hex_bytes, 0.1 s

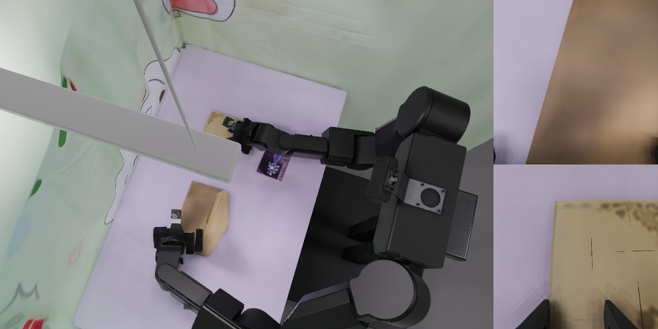R -56 1319 443, -67 70 25, 36 1 93, 33. L -198 1297 127, 3 87 49, 100 -1 -5, 98. Camera 1334, 0 97 25, 100 0 0

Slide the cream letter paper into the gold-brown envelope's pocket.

8188007FC802813806FFF7DA7EE7EE8117FD7DF488
